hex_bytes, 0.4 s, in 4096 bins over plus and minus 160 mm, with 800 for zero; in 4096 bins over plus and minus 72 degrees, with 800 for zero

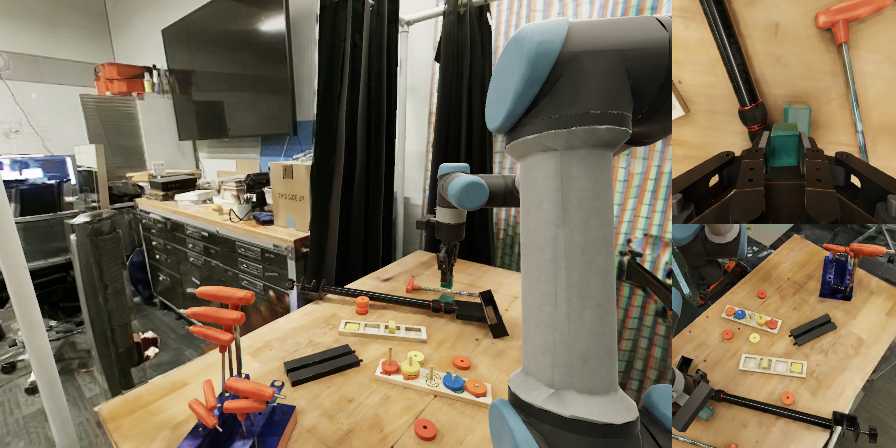R 299 361 846, 0 100 -1, 56 1 83, 24. Camera 465, 0 24 97, 100 2 0

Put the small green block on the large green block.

8077F87FD800800800FFF
